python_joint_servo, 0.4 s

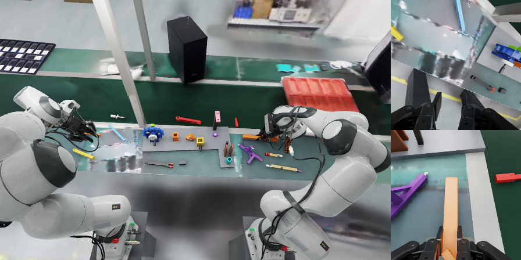R joints -48 41 33 -120 17 147 -122, 552 -388 32, 5 52 -85, 100 -6 3, 21. L joints 11 -12 23 -140 -17 114 12, 369 500 261, 1 -42 -91, 50 -79 36, 32. Camera -132 6 1185, 53 0 -85, 4 -100 2
right.servo_j([-0.834, 0.714, 0.582, -2.098, 0.288, 2.558, -2.125])
right.gripper.move(0.021)
left.servo_j([0.188, -0.204, 0.399, -2.446, -0.305, 1.992, 0.209])
left.gripper.move(0.032)

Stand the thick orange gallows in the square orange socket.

right.servo_j([-0.667, 0.394, 0.622, -2.099, 0.096, 2.258, -1.902])
right.gripper.move(0.001)
